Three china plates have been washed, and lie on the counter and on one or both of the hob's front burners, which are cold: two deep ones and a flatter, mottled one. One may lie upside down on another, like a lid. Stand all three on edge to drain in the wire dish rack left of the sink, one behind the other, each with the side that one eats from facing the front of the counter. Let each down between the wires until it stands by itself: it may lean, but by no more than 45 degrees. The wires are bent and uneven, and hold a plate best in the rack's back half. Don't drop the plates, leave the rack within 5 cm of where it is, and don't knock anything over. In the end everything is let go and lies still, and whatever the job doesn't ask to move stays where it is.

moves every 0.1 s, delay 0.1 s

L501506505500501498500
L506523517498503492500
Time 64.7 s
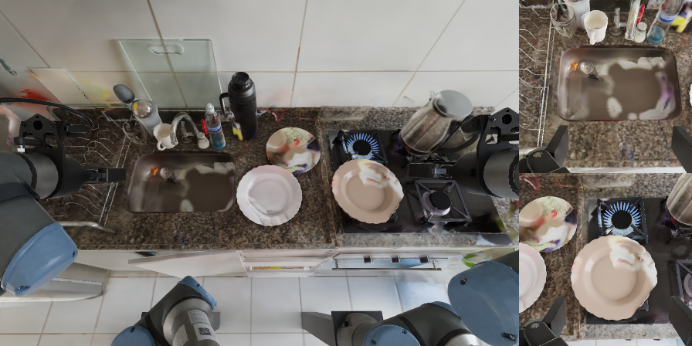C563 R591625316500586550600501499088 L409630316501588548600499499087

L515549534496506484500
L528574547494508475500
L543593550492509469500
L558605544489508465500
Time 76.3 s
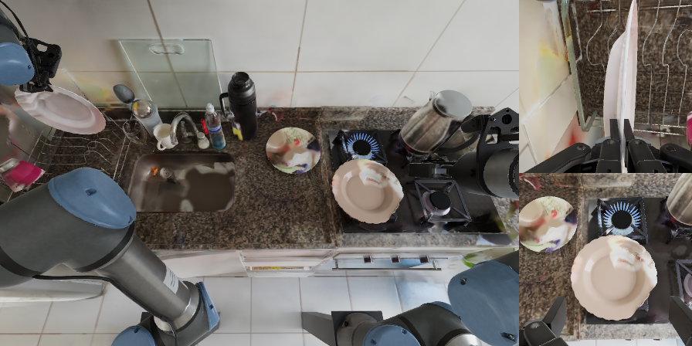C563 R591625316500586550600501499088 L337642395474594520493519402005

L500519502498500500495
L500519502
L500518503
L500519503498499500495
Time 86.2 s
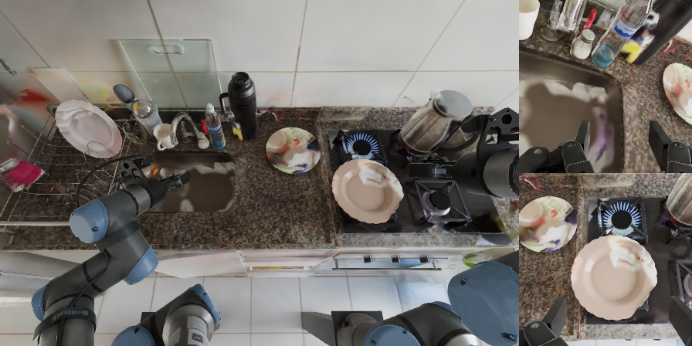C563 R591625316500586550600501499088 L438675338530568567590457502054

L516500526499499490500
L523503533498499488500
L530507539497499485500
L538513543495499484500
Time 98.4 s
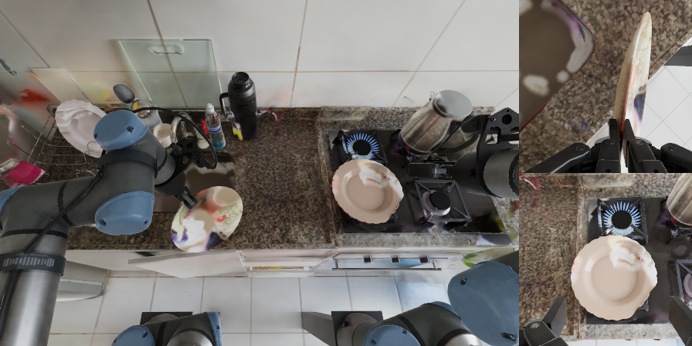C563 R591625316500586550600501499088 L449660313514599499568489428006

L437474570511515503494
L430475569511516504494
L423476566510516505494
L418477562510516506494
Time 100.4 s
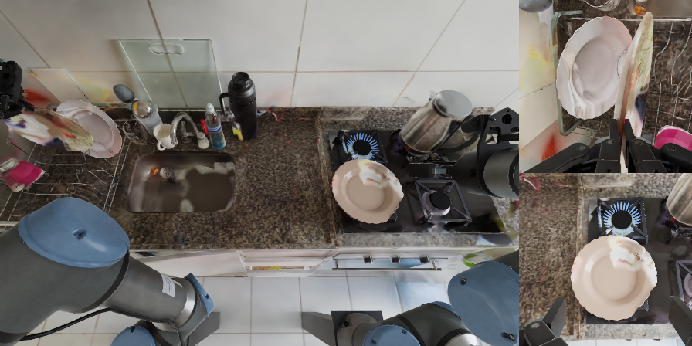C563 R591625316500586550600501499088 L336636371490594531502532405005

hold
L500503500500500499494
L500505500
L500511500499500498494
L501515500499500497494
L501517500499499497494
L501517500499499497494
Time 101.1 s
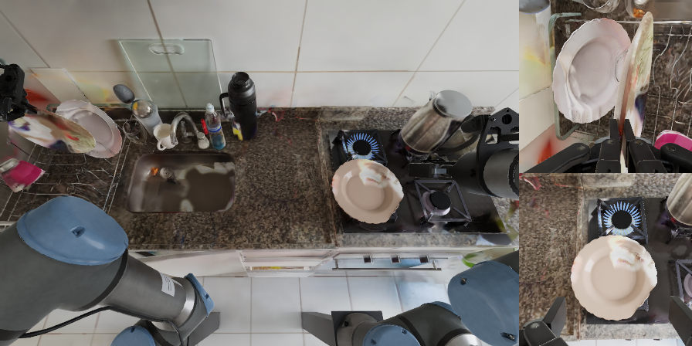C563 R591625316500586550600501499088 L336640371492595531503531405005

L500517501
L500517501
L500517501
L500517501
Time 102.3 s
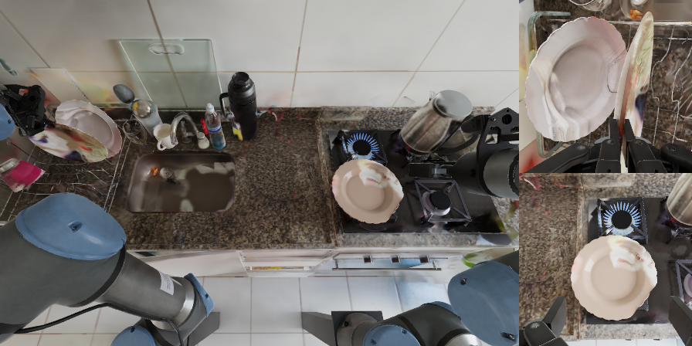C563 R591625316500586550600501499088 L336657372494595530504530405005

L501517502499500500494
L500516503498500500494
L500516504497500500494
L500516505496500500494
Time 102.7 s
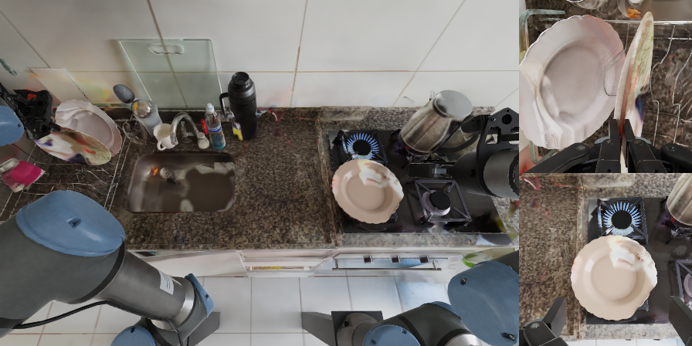C563 R591625316500586550600501499088 L336663373493596528504528404005

L500515506496500500494
L501514507496500500494
L501512506496500500494
L501510506496500500494
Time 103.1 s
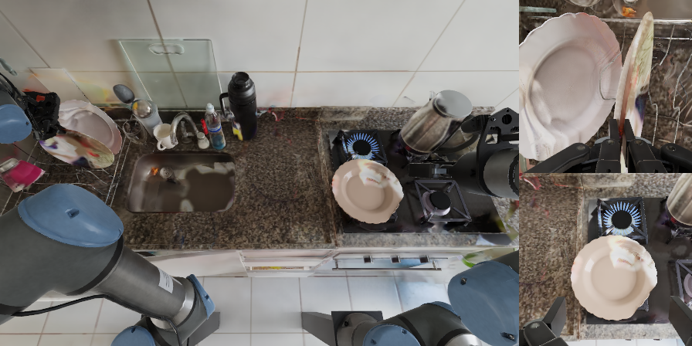C563 R591625316500586550600501499088 L336668375494597523504524403005

L500509505496500500494
L501510504496500499494
L500507505496500500494
L500506505496500500494
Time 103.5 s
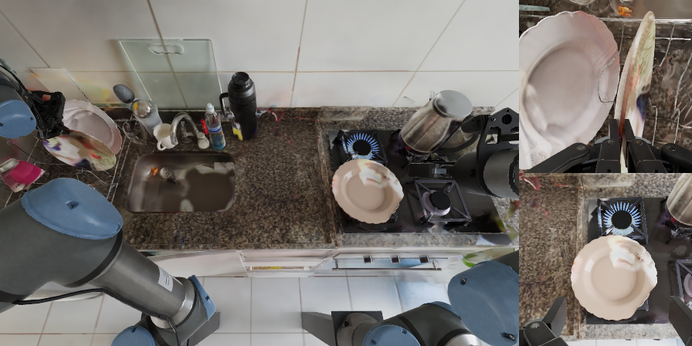C563 R591625316500586550600501499088 L336671376494598519504519402005

L500505504497500500494
L500504503
L501503501499500500531
L501503501499500500531
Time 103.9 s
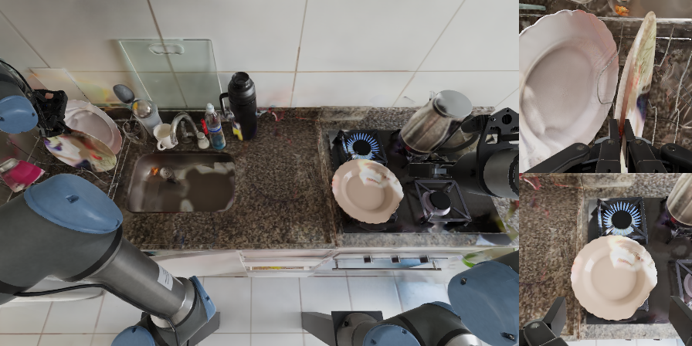C563 R591625316500586550600501499088 L336672378494599516504516401006

L501501500499500500531
L500501500499500500518
L500501500500500500505
hold
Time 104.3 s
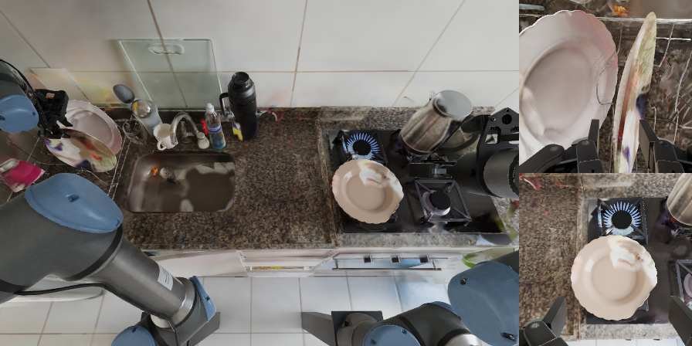C563 R591625316500586550600501499088 L336673378494599515504515401037

hold
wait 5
L500497500
L500494501
L501488502
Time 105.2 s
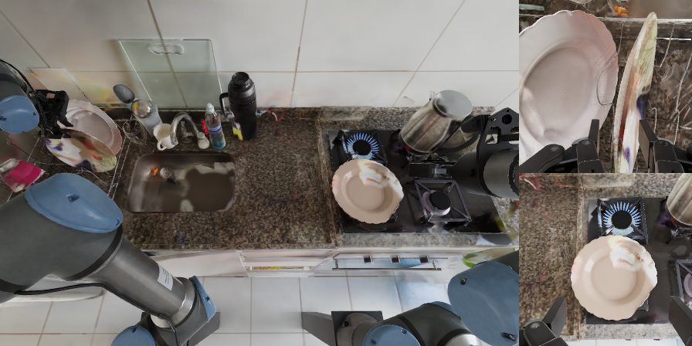C563 R591625316500586550600501499088 L336673378494599515504515401036

L501485502
L502483501
L502483500
L502482499
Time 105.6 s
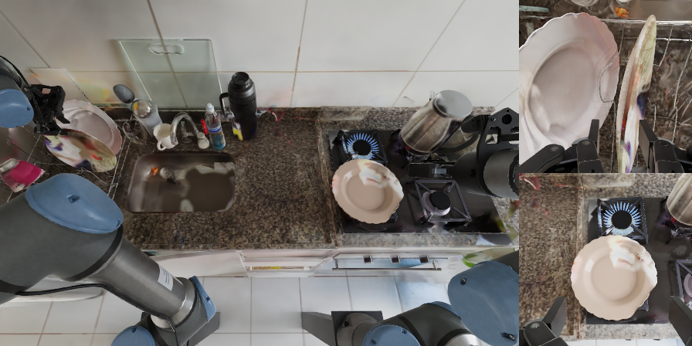C563 R591625316500586550600501499088 L336668378494599515504515401036

L502482499
L502482499
L502482499
L502486499
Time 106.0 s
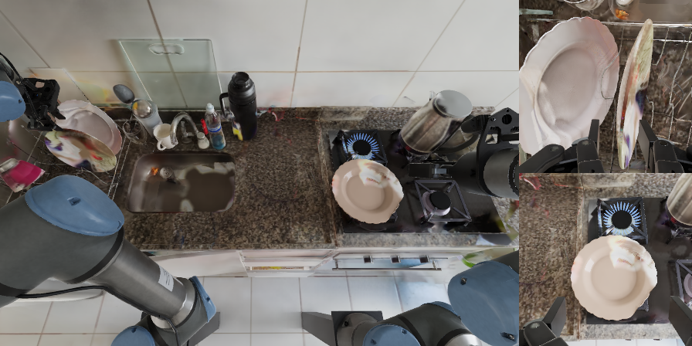C563 R591625316500586550600501499088 L337662378494599515504515401036

L502488499
L501494500
L501496500
hold
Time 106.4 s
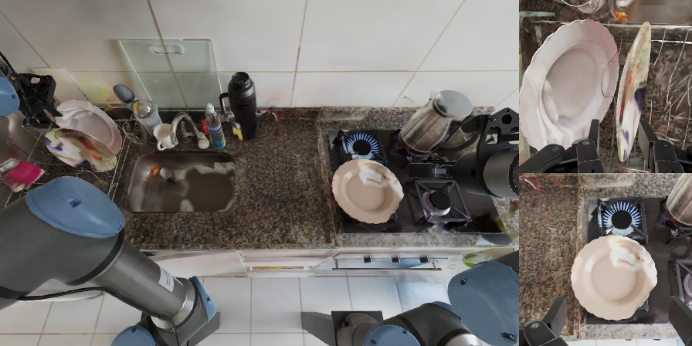C563 R591625316500586550600501499088 L337659377494599515504515401036

hold
L503499501
L510500503502497498500
L521502505504494496500
L533504507506491494500
L545505509507489492500
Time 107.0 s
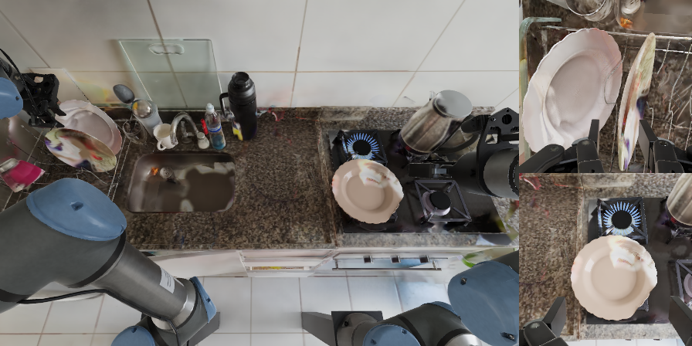C563 R591625316500586550600501499088 L342659378496598518509518402036

L554505509508486490500
L563506508509484487500
L569505506509483485500
L575506503509482482500
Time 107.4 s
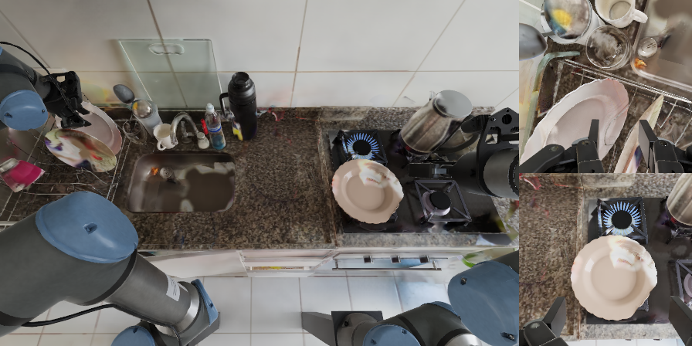C563 R591625316500586550600501499088 L362661382505596528529526408036

L580505499508482481500
L583505495507482479500
L585504491506483478500
L584504486505483477500
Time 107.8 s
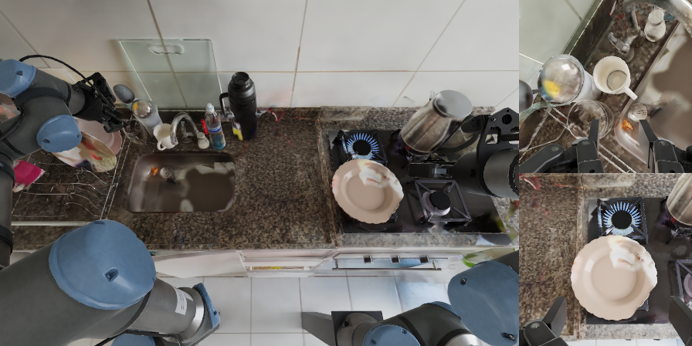C563 R591625316500586550600501499088 L391663381520589540555524420036

L582503482503484476500
L579503478501486476500
L574502476500488477500
L568502474499490479500
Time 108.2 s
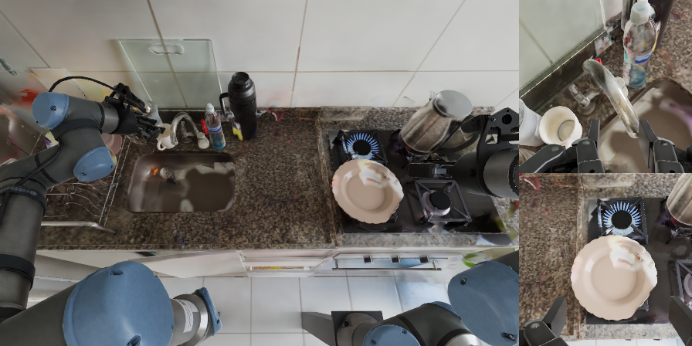C563 R591625316500586550600501499088 L420664375536579549575507434036

L560501474498491481500
L551501476498493483500
L541500479498495486500
L530500484498497489500
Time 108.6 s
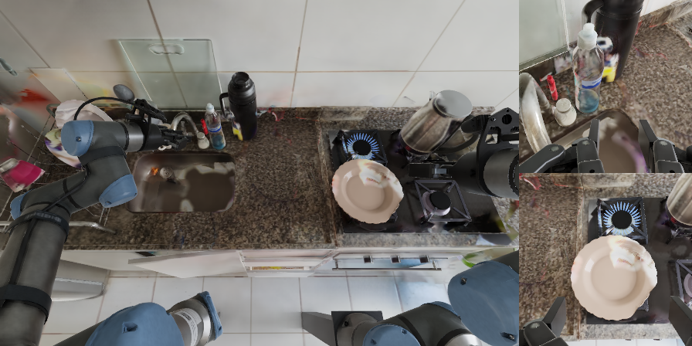C563 R591625316500586550600501499088 L441665366548570552581487442036

L519500489498498493500
L509500495499499497500
L503500498
hold
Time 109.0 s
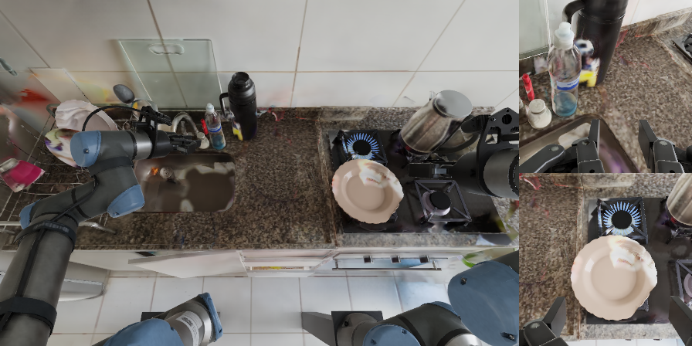C563 R591625316500586550600501499088 L448665363552567552581480445036

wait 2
L502500501
L506502502499499499500
L513504503498499497500
L520506504497498495500
L529508505495498493500
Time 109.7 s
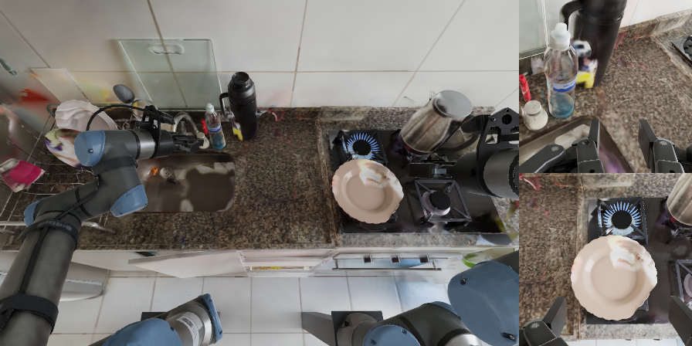C563 R591625316500586550600501499088 L450665364553567552581478446036

L536510505494497492500
L542512505493496491500
L547513504492496491500
L554516501490496489500
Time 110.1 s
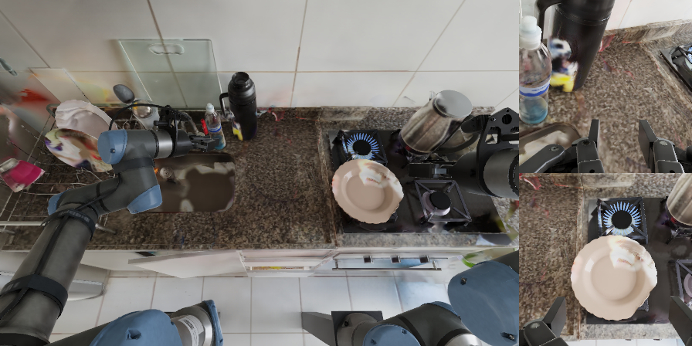C563 R591625316500586550600501499088 L464669365558565550580466451036

L558517499490496489500
L563517496489496488500
L566519491488496488500
L568520487486496487500
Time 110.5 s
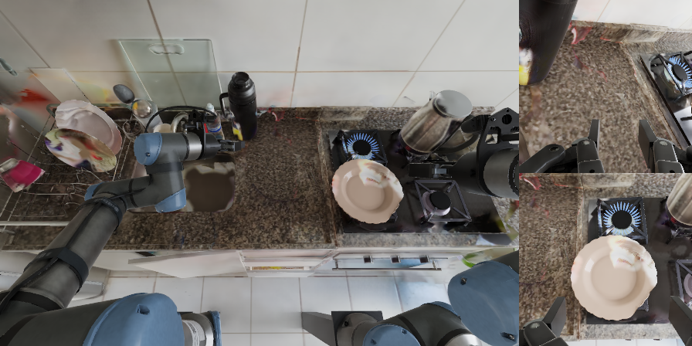C563 R591625316500586550600501499088 L485674365564562545577449461036

L569519483486496488500
L570520478485497488500
L570520474485497488500
L567520471485498488500
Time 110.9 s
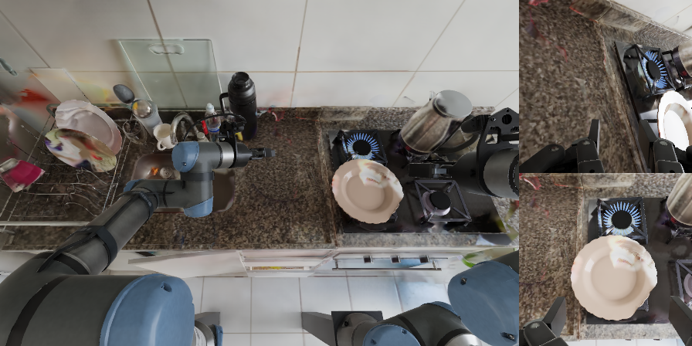C563 R591625316500586550600501499088 L510681359572559537569432474036

L565520467485498489500
L561520464485498491500
L556519463485498492500
L550518463486499492500
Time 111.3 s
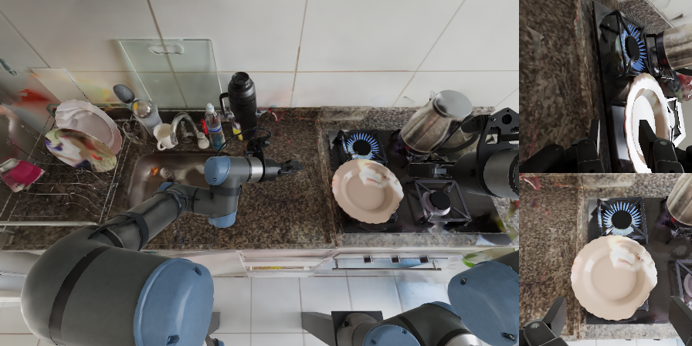C563 R591625316500586550600501499088 L533688347579555529559420490036

L545516464487499493500
L539514466488499494500
L533512470489499496500
L525510475491500496500
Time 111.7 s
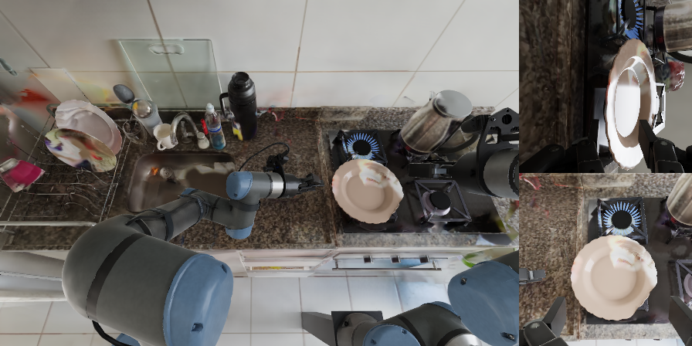C563 R591625316500586550600501499088 L549693335583552522552415504036

L519508481494500497500
L511505489496500498500
L505503494
L501502498
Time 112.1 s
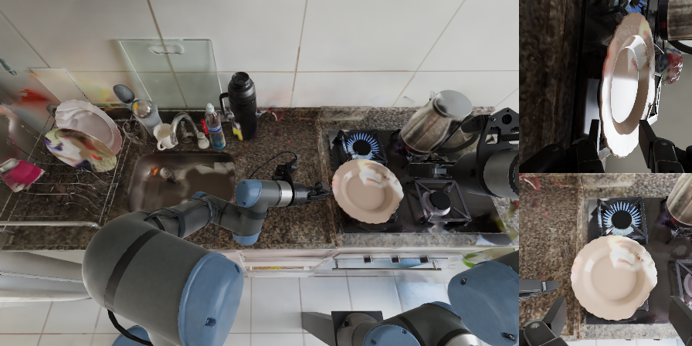C563 R591625316500586550600501499088 L556695329585550518549413510036

hold
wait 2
L501503500500500500490
L503506501500500500490
L505510502500500500490
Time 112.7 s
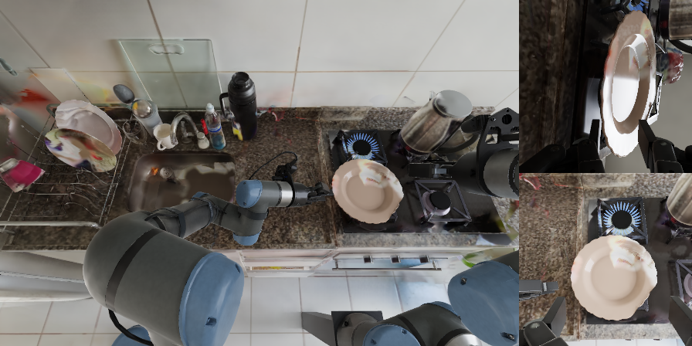C563 R591625316500586550600501499088 L556696328585550518549414511031

L506513504
L507514504
L507515504
L508514503
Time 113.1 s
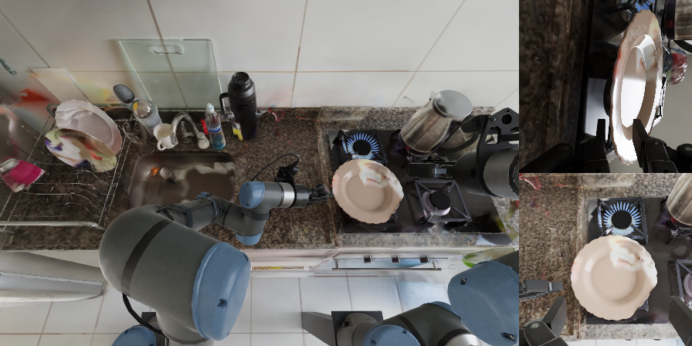C563 R591625316500586550600501499088 L558701329585550518549414511025

L508513503
L511509503
L513507504
L515505504
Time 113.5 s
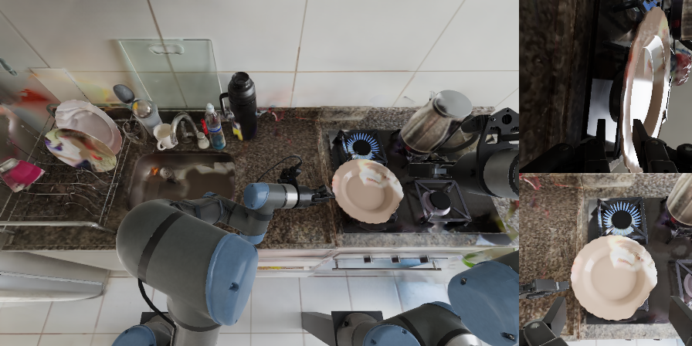C563 R591625316500586550600501499088 L561705330585550518549414511025

L515504504
L515503503
L515503503
L513503503
